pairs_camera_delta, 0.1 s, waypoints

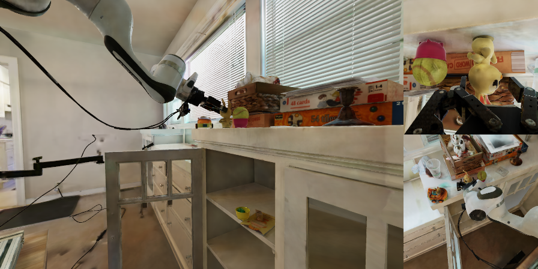R 98 -107 746, 88 42 21, -22 -3 98, 71. Camera 388, -2 -100 -4

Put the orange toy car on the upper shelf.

position x=-45 y=-17 z=-9 rotation rx=-0.6 ry=+0.2 rz=+0.3 grip=-1
